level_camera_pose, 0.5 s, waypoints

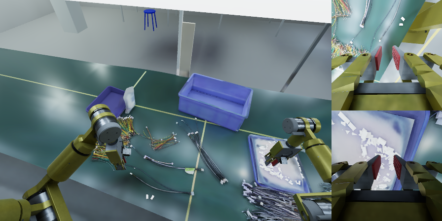R 580 845 392, 1 100 1, -100 1 6, 28. L -200 699 319, 0 100 0, 11 0 -99, 24. Base. Camera 928, 0 73 69, 100 1 0
R645711348501600501400501506028 L450675330500600500511500401024 B500500500

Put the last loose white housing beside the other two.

R651711347501600500401501514030 L450675330500600500511500401025
